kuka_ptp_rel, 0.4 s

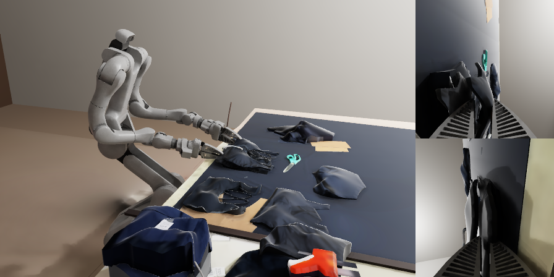R joints -96 -7 -41 -104 93 39 5, 339 -34 36, 98 3 -21, -21 7 -97, 11. L joints 90 5 -3 -107 -95 27 9, 429 99 70, 88 -42 -22, 21 -9 97, 25. Base. Camera 498 -1950 828, -11 93 -34, 99 12 0

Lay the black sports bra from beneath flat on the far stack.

R: PTP_REL {A1 -2.48, A2 -6.36, A3 5.13, A4 -3.94, A5 4.10, A6 -3.23, A7 2.78}
R: GRIP(0.0)
L: PTP_REL {A1 -0.01, A2 -0.28, A3 -0.51, A4 0.45, A5 -2.12, A6 0.18, A7 0.73}
L: GRIP(0.1)
